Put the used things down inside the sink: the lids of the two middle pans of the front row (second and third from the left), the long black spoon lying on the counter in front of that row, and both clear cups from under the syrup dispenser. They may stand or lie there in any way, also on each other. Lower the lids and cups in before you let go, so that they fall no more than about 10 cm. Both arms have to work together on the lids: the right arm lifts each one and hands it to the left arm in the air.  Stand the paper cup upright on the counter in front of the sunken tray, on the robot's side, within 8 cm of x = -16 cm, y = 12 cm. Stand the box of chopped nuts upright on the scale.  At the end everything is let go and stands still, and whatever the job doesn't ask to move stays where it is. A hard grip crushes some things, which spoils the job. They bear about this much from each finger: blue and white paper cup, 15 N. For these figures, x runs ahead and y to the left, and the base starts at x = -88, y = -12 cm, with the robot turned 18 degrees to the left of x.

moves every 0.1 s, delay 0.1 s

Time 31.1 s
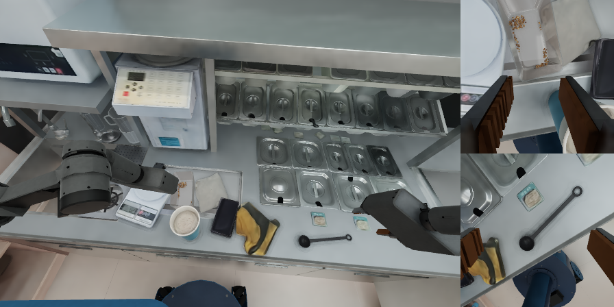C554 R595627286497596527573521435068 L454637315514595526598490486029 E500540

L484529535499482502500
L485531524499491501500
L488529513
L493516507
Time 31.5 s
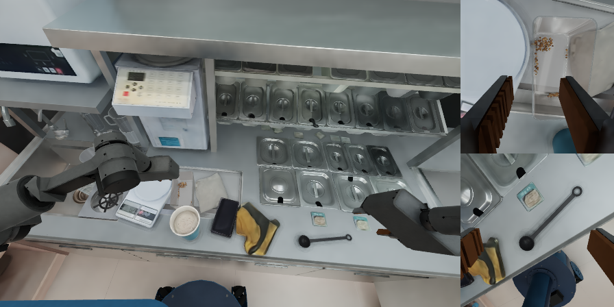C554 R595627286497596528573521435068 L448648327506596527599492506029 E500540

L498504502
hold
hold
L503512503
L505524506
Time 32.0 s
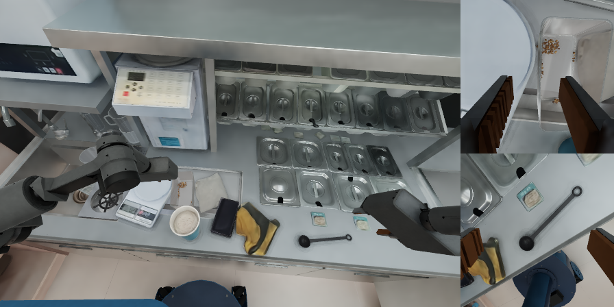C554 R595627286497596528573521435068 L447652329506596527599492507029 E500540

L506533508
L505536510
L503528507
L502518504
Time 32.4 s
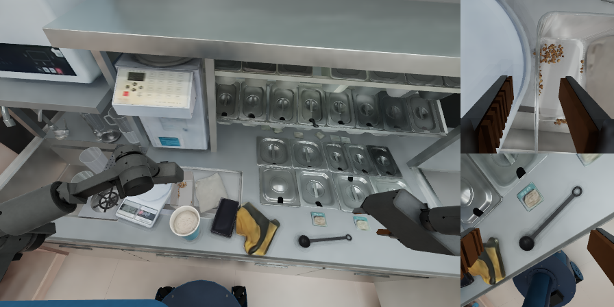C554 R595627286497596528573521435068 L449664332506596527599492507029 E500540

L501508502500500500472
L500502500500500500472
L500500500500500500495
hold
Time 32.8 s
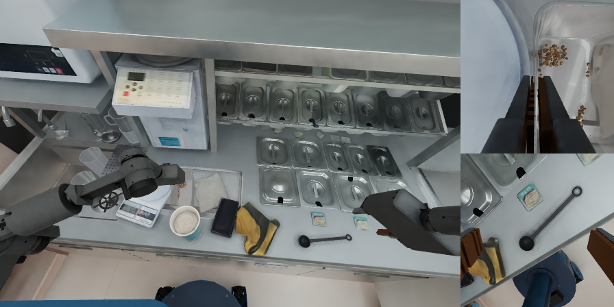C554 R595627286497596528573521435068 L449667333506596527599492506002 E500540

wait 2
L500485500
L500470500
L500463500
L500463500
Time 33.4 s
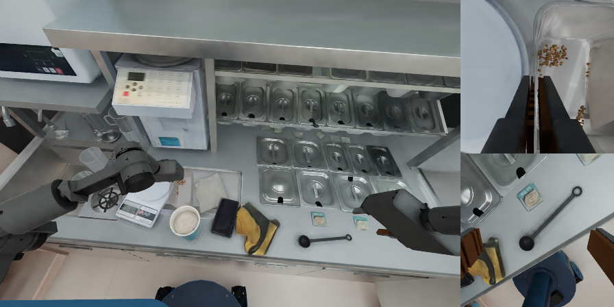C554 R595627286497596527573521435068 L449659333506596527599492507002 E500540

L501478500
L501494500
hold
hold
